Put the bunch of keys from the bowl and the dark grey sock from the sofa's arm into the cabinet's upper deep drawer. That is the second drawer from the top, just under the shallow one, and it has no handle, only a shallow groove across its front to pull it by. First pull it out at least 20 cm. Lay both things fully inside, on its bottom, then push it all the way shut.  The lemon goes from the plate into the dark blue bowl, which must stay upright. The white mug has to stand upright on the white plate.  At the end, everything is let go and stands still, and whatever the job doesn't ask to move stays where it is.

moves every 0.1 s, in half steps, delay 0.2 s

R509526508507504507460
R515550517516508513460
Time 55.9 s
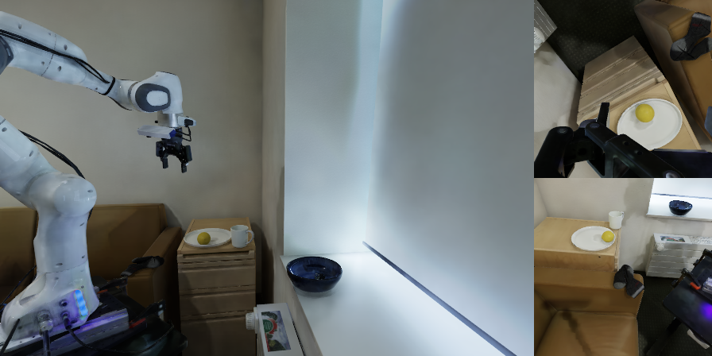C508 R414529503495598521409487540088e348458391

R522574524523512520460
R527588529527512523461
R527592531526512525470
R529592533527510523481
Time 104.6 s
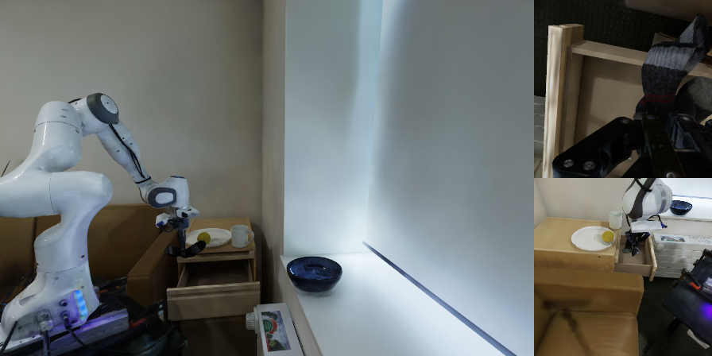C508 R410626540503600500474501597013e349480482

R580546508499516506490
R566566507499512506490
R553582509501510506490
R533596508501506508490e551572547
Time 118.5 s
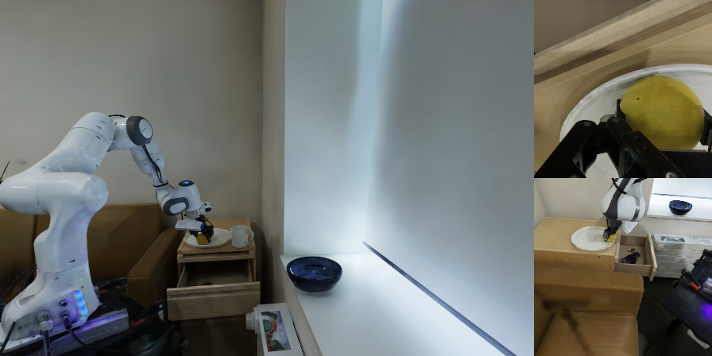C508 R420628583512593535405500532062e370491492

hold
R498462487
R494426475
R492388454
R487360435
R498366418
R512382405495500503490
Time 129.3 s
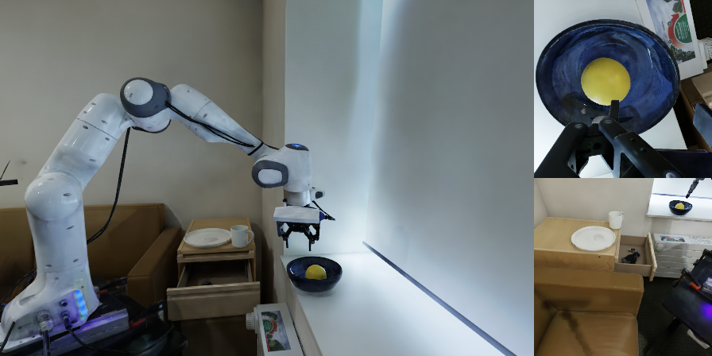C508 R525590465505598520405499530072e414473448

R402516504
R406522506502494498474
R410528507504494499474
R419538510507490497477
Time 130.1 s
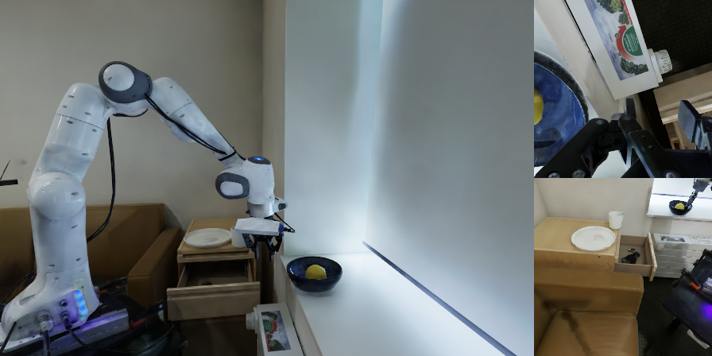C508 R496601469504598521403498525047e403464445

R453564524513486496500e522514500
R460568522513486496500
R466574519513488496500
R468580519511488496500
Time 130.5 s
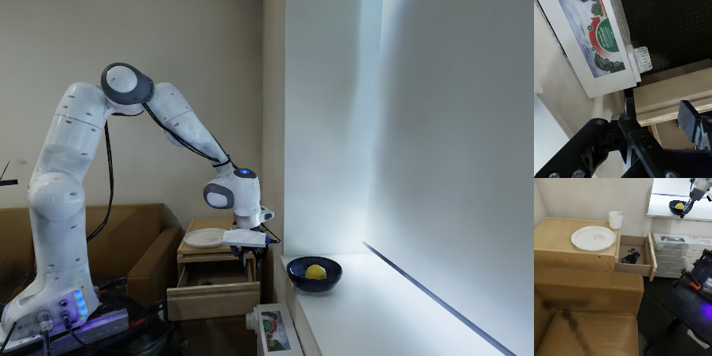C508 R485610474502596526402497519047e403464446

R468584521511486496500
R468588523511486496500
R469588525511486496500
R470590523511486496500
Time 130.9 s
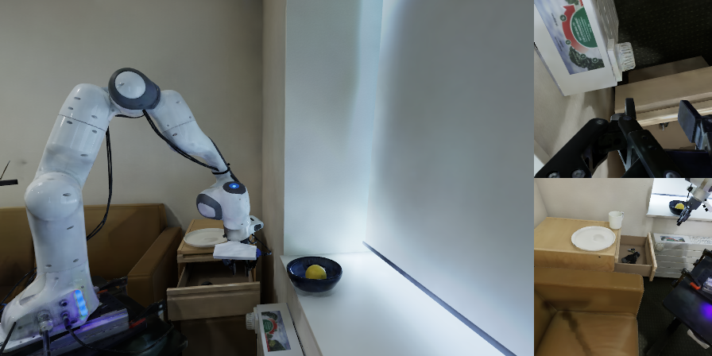C508 R476620477501595532401497512047e407467447

R470590523511488496500
R471590526511488496500
R473590528511488496500
R477592530513488496500
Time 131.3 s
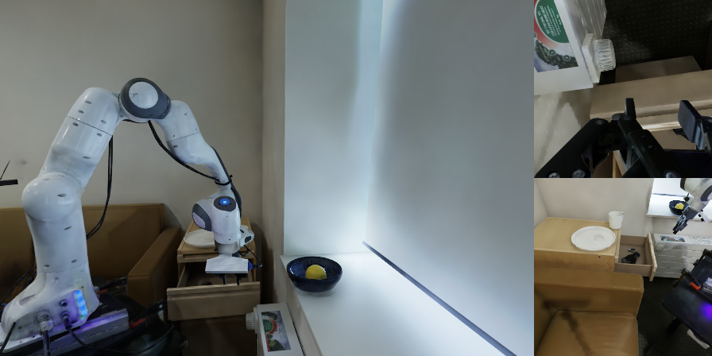C508 R467630481499593536400497505047e412472449

R478594533513488496500
R478596533513488496500
R478598535513488496500
R477598537513488496500
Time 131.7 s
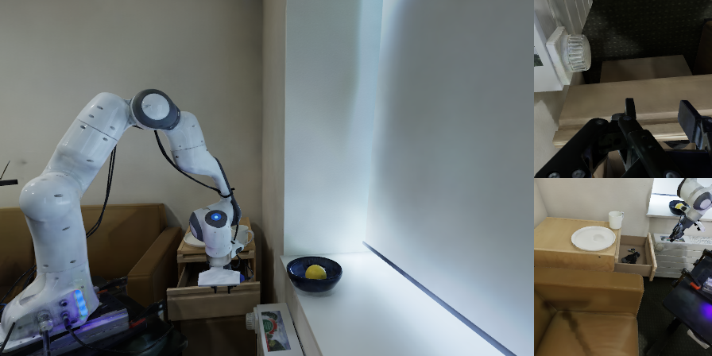C508 R458641484496592540400497497047e417478452

R477598541515490496500
R476596547517490497500e445594665
R475594549513490494500e405606699
R477584565508488491500e398602683
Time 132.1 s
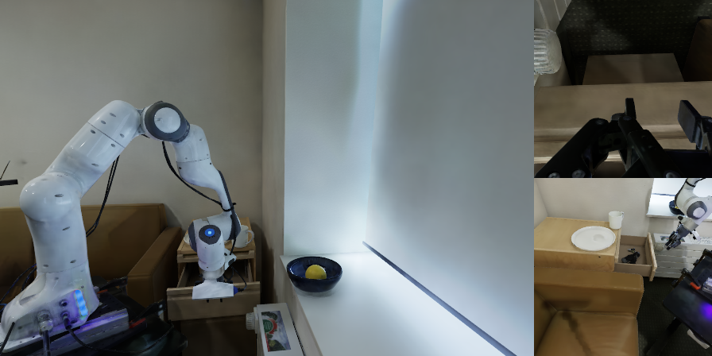C508 R450652488492589545400495492047e418486461

R478578581504488489500e405596652
R484566593504490489500
R494554592504496490500
R511540591505502493500e444560564
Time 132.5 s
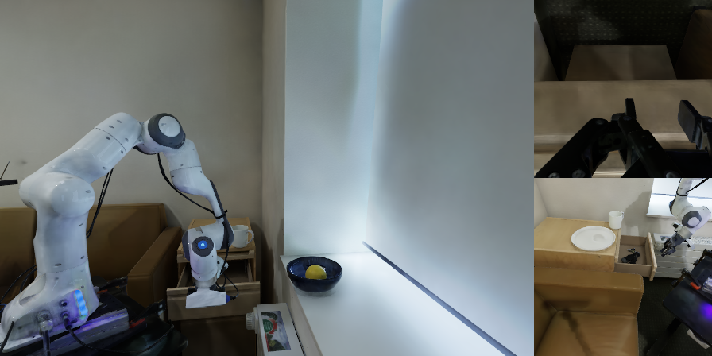C508 R440660497490588546401496486047e406495480

R521530593505504495500e444556555
R522526597505504495500
R519524605503504494500
R516522618505504495500
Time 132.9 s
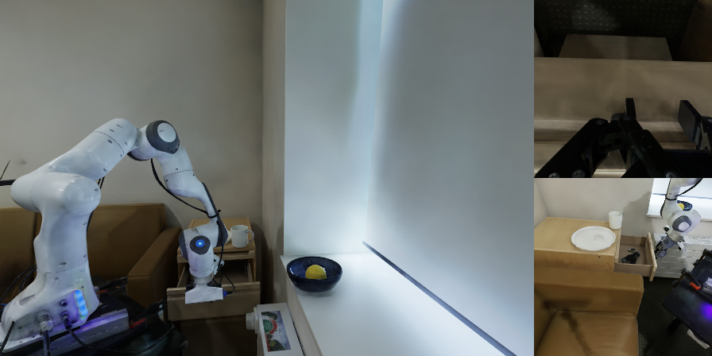C508 R437663508491589546401497485047e397499488

R515522624505502495500e448552542
R515522628505502495500e451554540
R515522628505502495500
R515522628505502495500
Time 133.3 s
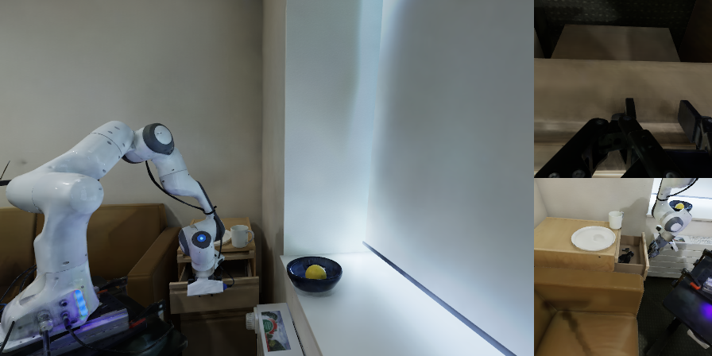C508 R435663522491588546401497485047e390502492

R515522626505502495500
R515522626505502497500
R515522626
R513522628
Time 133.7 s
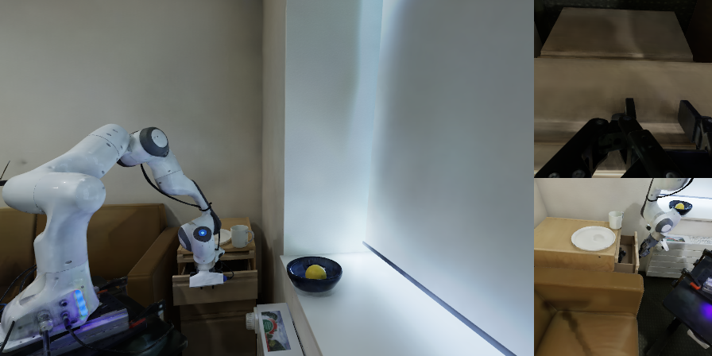C508 R434663536492588546401498486047e385505495

R513522626
R513522600
R513522591
R514522582
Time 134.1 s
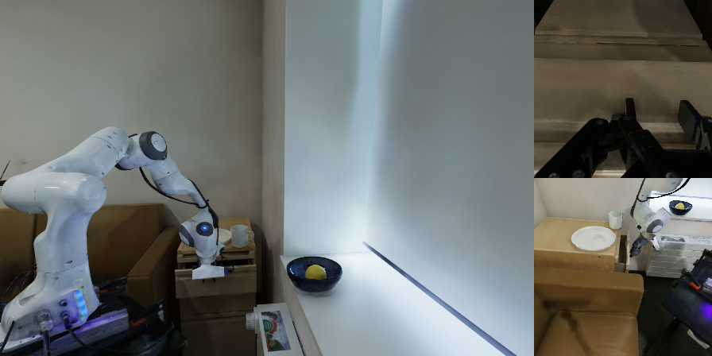C508 R432663550492588546401498486047e382508497

R513522575
R514522571
R513522565
R513522553
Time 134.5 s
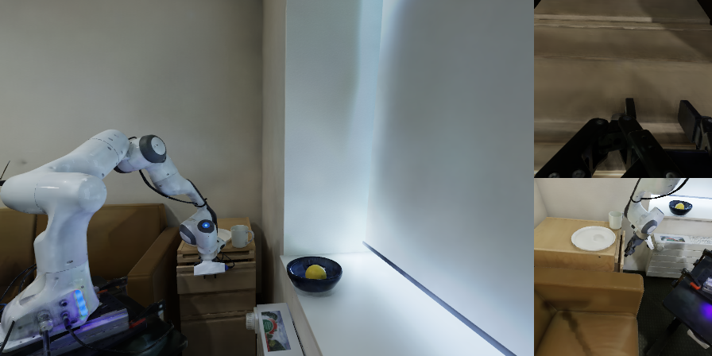C508 R432663558492588546401498486047e381511498

R512522549
R512522547
R512520547
R510520546
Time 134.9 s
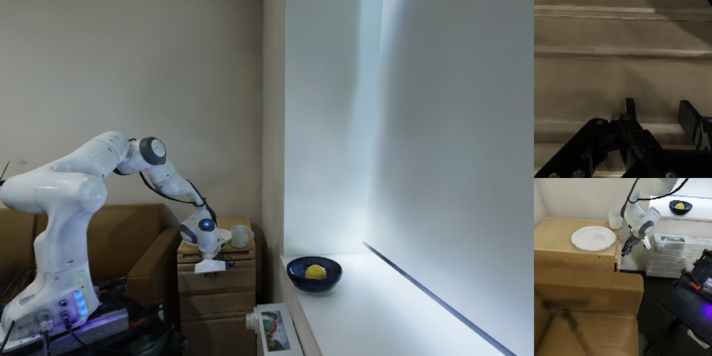C508 R432663562492588546401498486047e381513499

R510520546
R510520548
R511520542
R510520536
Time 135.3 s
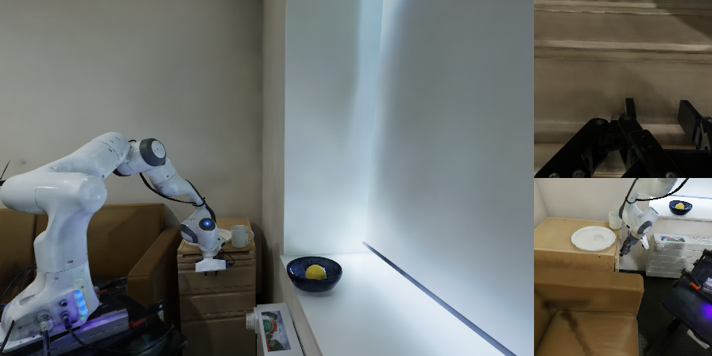C508 R432663564492588546401498486047e380514499

R510518534
R510518534
R510518534
R510518534
R508516534
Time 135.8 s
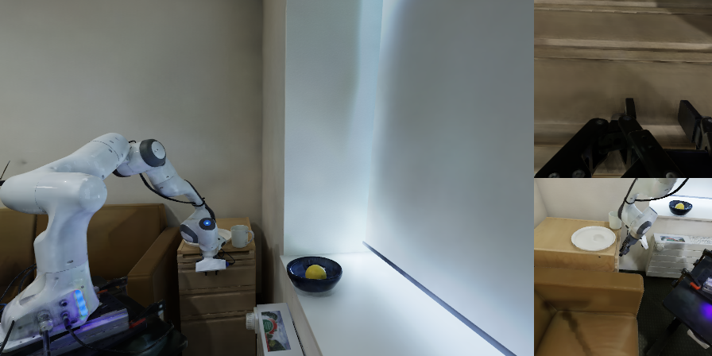C508 R432664565493589546401499486047e380515499

R508508534
R506500534506500499500
R504494533506500499500
R504490533508500499500
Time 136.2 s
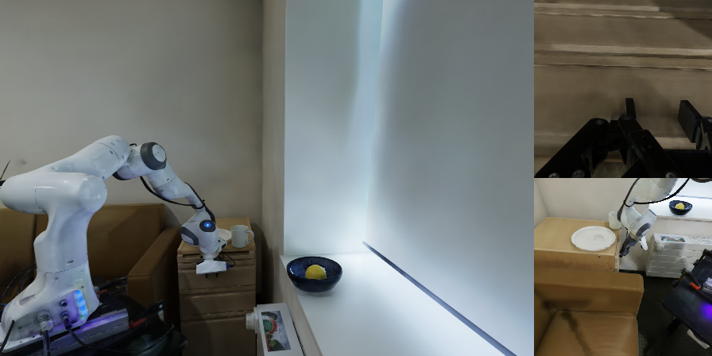C508 R433667565493589545401499486047e380517500

R502488533508500499500
R502488533508500501500
R507474509508500501500
R511460486508500501500
R518424467508500501500
R525388448508500501500
R527352452508498501500
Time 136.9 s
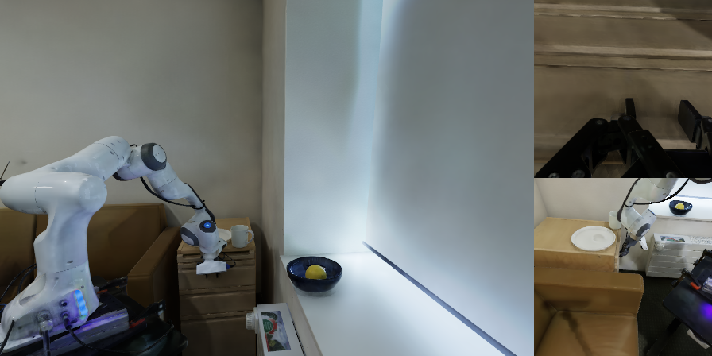C508 R434666564494589545401500487047e380515499

R523330463508496503500
R517320474506494503500
R512320478505496505500
R507326481503502507500
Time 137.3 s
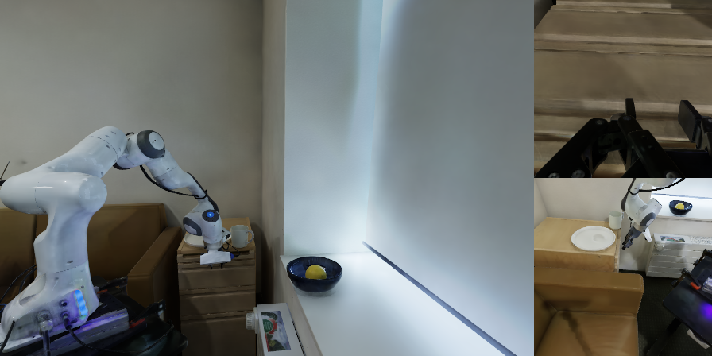C508 R441647562496588547401503487047e381503495

R505334481501506508500
R504344490501518508494
R502352500499528508495
R503374507499538508500
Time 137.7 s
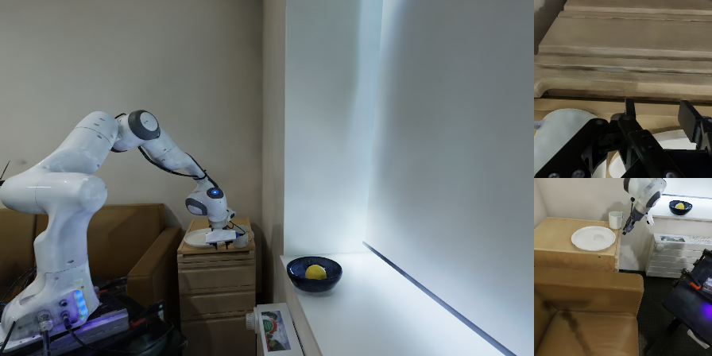C508 R447623564498588548400503491046e379488488

R504396511497544506500e466444462
R504416513495548503500
R508430514495550503500
R511434516495550503500
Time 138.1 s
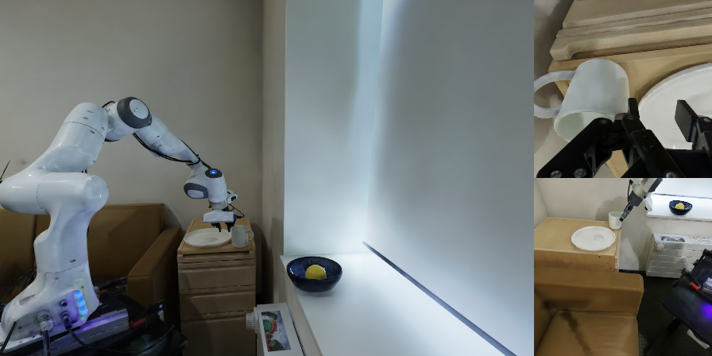C508 R450606570507588547401501512042e374480484

R517434519495548503500
R517442517498544502500
R520450516498538502500
R518474503498526502500
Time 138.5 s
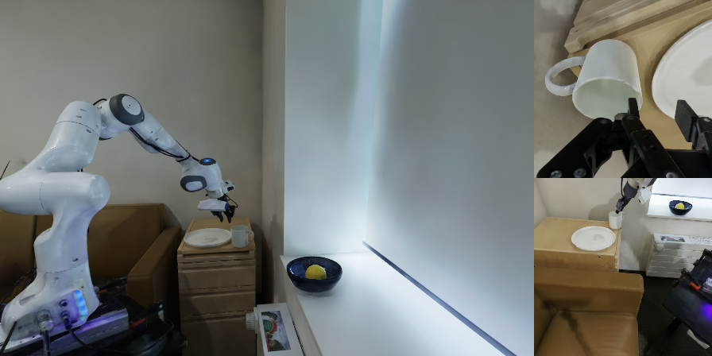C508 R451595576516589543407500536042e368479483

R515492493496516499500
R515506484496508499500
R513510482494504499500
R511508484
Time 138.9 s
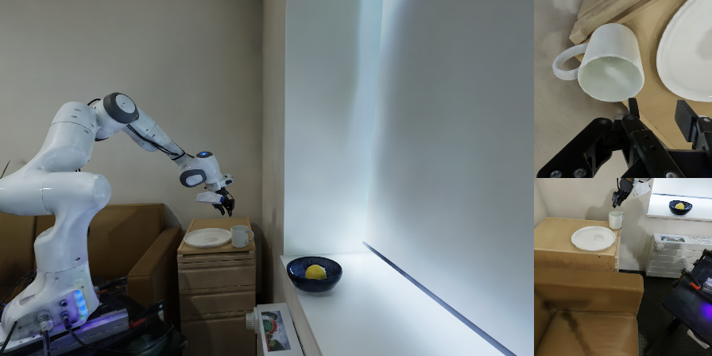C508 R452591578521588542411499546042e365479483

R511506486
R506504487
R502504490
R497502493
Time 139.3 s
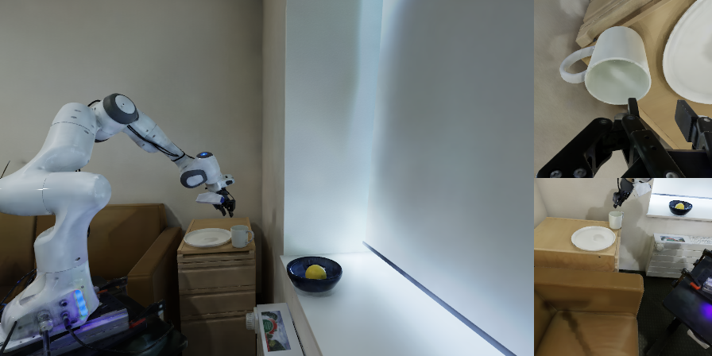C508 R453592577523589540412501547042e364479484

R495502495
R494500497
R496500497
R496500497
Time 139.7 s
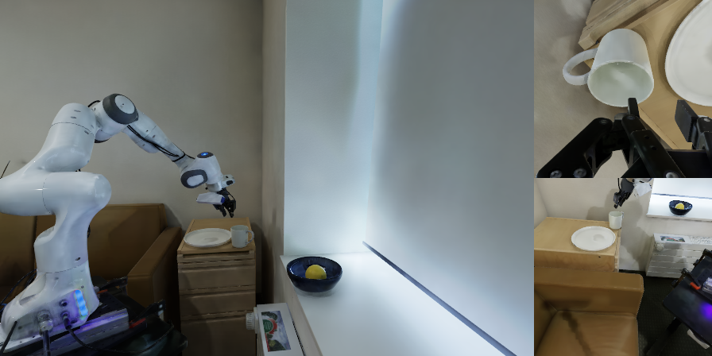C508 R453592576522589540412501547042e364480484

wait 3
R504524511
R508548524
R514572537
R521590552
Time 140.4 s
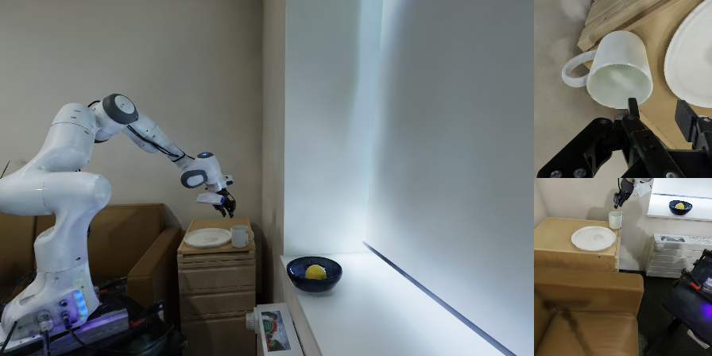C508 R453594576521590539411501546042e365481485

R531594558
R535588559
R533572554506500499500
R530558550508498499500e541562531
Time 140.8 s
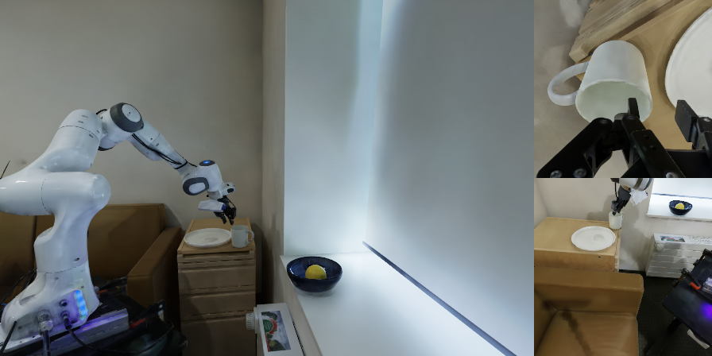C508 R454606580521591537412501547042e367489490

R524546547508498499500
R521536542508498499500
R520528538509500497500
R519524534509500497500
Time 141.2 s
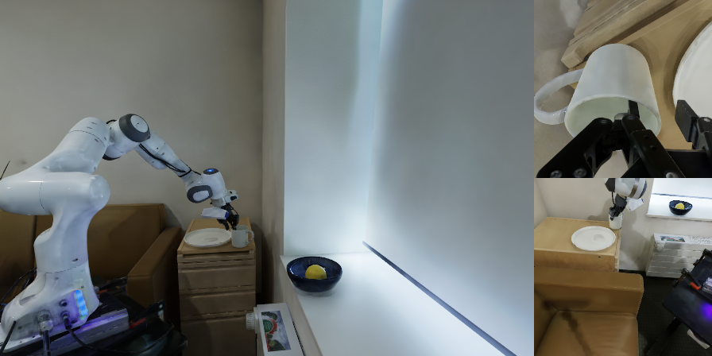C508 R456614584520591537411501546042e370496494

R517524531509500497500
R516518527508500499500
R514514525508500499500
R512508522508500499500
